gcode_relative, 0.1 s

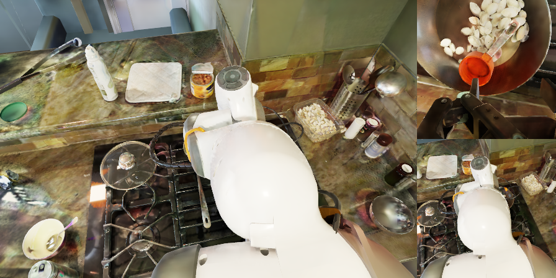R 641 -135 146, 27 -18 -95, -8 98 -21, 74. Camera 155 50 814, 58 -10 -81, -18 -98 0

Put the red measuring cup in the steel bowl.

G91 G1 X0.7 Y-2.5 Z-1.1 A0.0 B0.0 C0.0 S74.1
